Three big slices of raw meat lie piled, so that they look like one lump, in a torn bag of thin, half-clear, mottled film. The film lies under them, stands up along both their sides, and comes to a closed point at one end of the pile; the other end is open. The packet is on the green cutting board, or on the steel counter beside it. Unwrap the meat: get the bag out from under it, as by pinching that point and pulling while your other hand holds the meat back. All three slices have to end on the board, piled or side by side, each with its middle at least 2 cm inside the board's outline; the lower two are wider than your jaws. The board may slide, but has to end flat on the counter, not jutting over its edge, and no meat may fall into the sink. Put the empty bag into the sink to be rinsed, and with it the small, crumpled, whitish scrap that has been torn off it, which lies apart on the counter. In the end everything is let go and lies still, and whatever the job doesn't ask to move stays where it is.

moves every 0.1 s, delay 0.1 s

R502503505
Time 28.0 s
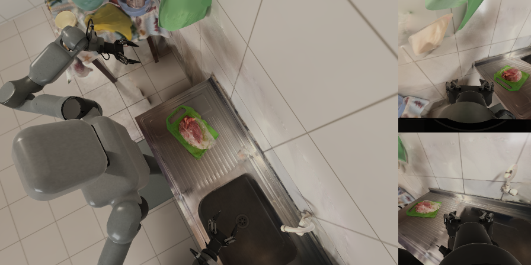C579 R535753204551557565578501438090e408718137 L427751400580559511512501401090e306720329

R504507511
R508514525498498501500e518482490
R511519535497498502500e530475485
R511529548496496503500
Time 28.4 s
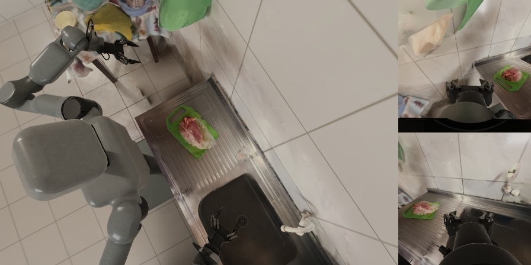C579 R539756210552557563577500437090e413716135 L427751400580559511512501401090e306720329

R514533556497496503500
R515533561497495503500e569487488
R515531562497495502500e578481492
R513535561496494503500
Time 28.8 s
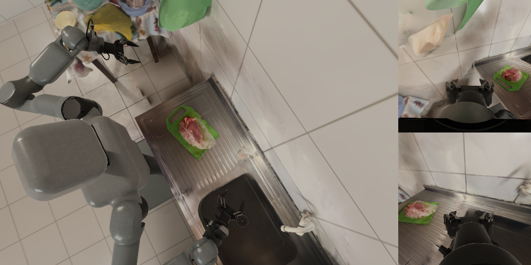C579 R546768229549562562579499438090e435712131 L427751400580559511512501401090e306720329

R513536561496494503500
R517533560496495502500
R516533561496495502500
R514529553496496502500
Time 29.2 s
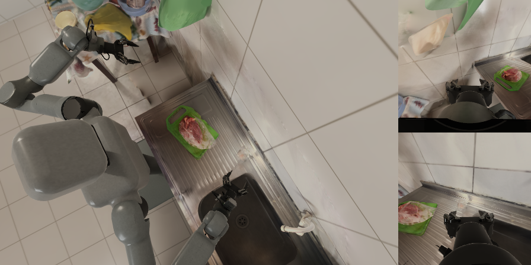C579 R553782252544566560581499442090e467707134 L427751400580559511512501401090e306720329

R510526546496496502500
R507518532497497501500
R504513521498497501500
R502507509
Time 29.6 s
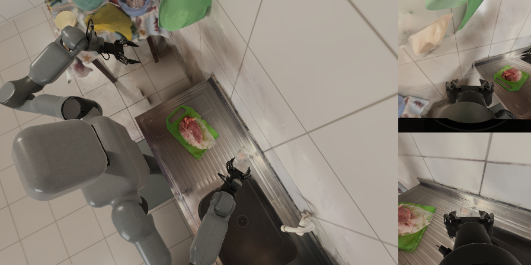C579 R558790267541569559583498445090e490703144 L427751400580559511512501401090e306720329

R500503503
hold
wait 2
R501505503
R503508506
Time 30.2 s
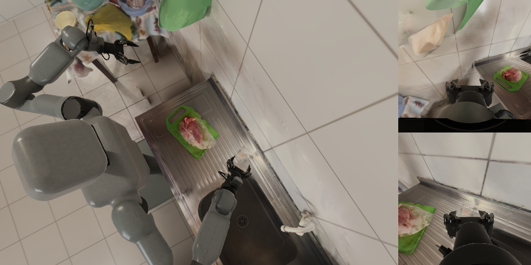C579 R558791269540570560584499445090e493702147 L427751400580559511512501401090e306720329

R506515511
R509520516
R509526519
R509528520
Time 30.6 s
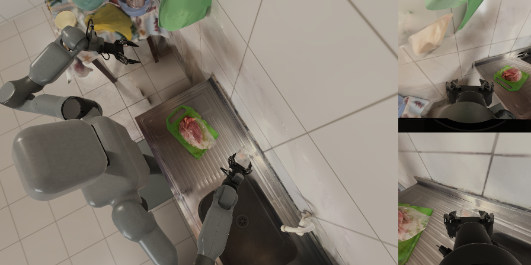C579 R561797274540569560583499445090e500702152 L427751400580559511512501401090e306720329

R507525516
R506520512
R504514507
R502509504
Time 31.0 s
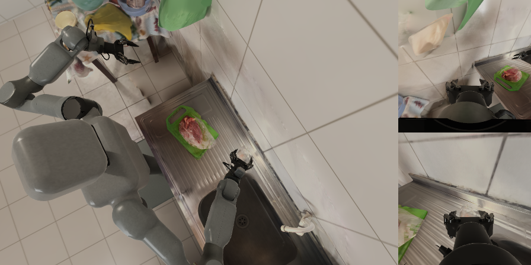C579 R564805280540570560584499445090e508702161 L427751400580559511512501401090e306720329

R501505502499500500460
R501502501499500500460
R501500500500500500460
R501500499500501500460
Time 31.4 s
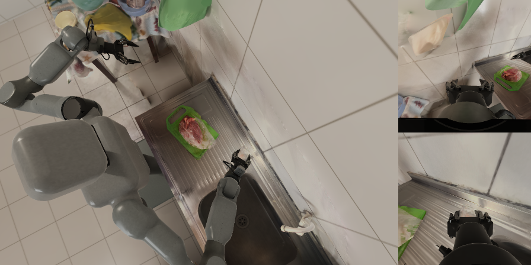C579 R565807281540570559584498446055e509703163 L427751400580559511512501401090e306720329

R501500499500501500460
R500501499500500500464
R498504497499500500475
R498504497499500500492
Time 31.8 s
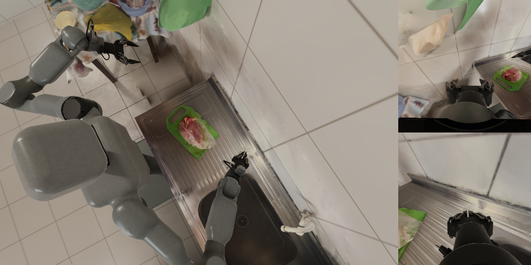C579 R565806282541569560584498445004e509703163 L427751400580559511512501401090e306720329

R498504497
R498503498
R499503498
R499503498
R499503498
R499503498
R499503498
R499503498
R499503498
R499503498
R499503498
R499503498
R499503498
R499503498
R499503498
R499503498
R499503498499500501540
R499503498499500501540
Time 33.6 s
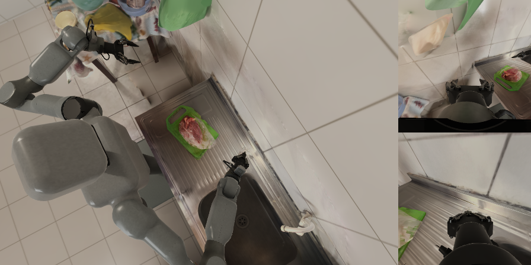C579 R566806281541569560584498445003e509703163 L427751400580559511512501401090e306720329

R497503498499500501540
R494505499499500501540
R493505499499499501540
R492505500500499502534
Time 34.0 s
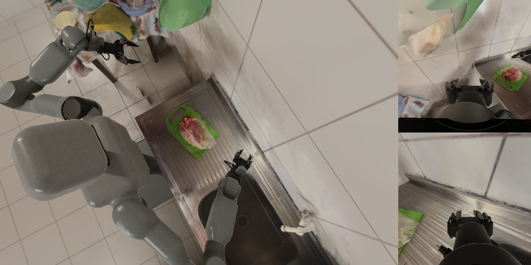C579 R567805281542569559583497444058e509703163 L427751400580559511512501401090e306720329

R494505500500499501519
R495504500500499501507
R496503500
R497502500
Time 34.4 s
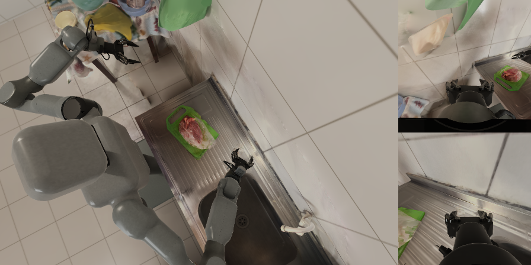C579 R566806281541569559583498445084e509703163 L427751400580559511512501401090e306720329

R497502500
R498502500
R497504499
R497506498
R496508497
R495509496
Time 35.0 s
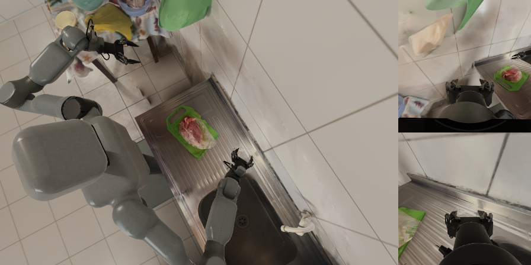C579 R566806281541569560584498445084e509703163 L427751400580559511512501401090e306720329

R495509496499500501460
R495509496498500501460
R497509494498500501460
R501511489497501500460
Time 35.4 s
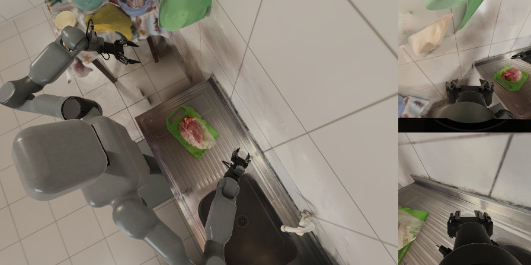C579 R564805283540568562584500446052e509703163 L427751400580559511512501401090e306720329

R502510489497502500460
R502511489497502501467
R502510489497502501484
R502509490497501501500
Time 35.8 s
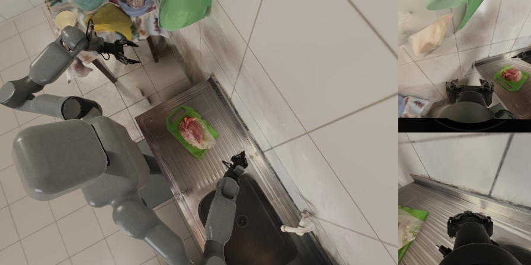C579 R564806283540568562584499446001e509703162 L427751400580559511512501401090e306720329

R501509491
R501509491
R501509491
R501509491
R501509491
R501509491
R501509491
R501509491
R501509491
R501509491
R501509491
R501509491
R501509491
R501509491
R501509491
R501509491
R498501487497502501500
R495494482496502501500
R493488482497502501540
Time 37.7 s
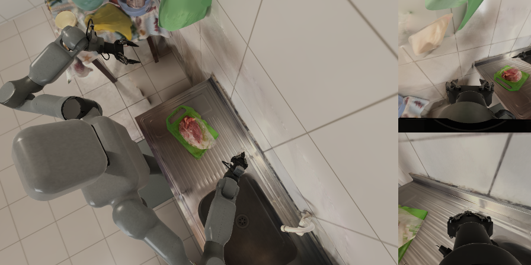C579 R563806280540570559584498446000e508703161 L427751400580559511512501401090e306720329

R495482487499501500540
R500484496500501499540
R505488502502501498540
R505490505502500498540
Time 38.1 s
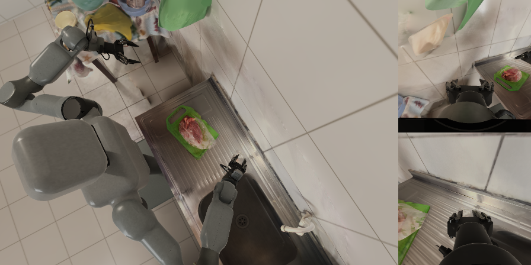C579 R560804274539573556583498444046e504702156 L427751400580559511512501401090e306720329

R505491505502500498538
R505492505501500498522
R505491505501500498509
R504493504
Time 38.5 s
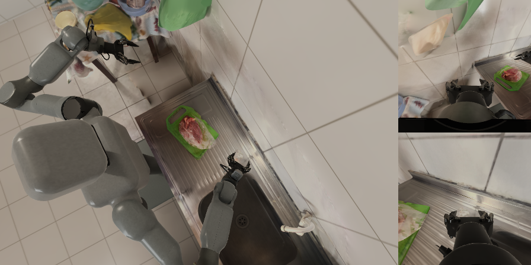C579 R561803274540572556583497444088e504702156 L427751400580559511512501401090e306720329

R502496502
R501498501
R501498501
hold
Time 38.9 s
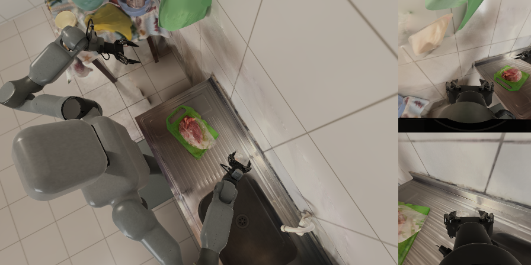C579 R561802275541572557583497444089e504702156 L427751400580559511512501401090e306720329

hold
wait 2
R495500499501500500500
R490501498
R484506496502502501500
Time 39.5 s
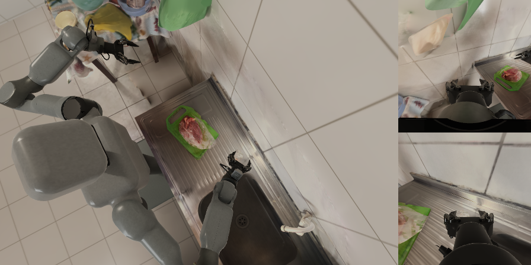C579 R560801276541571557583497444089e503702156 L427751400580559511512501401090e306720329

R481509495502502501500
R486517496
R495521499
R499519500
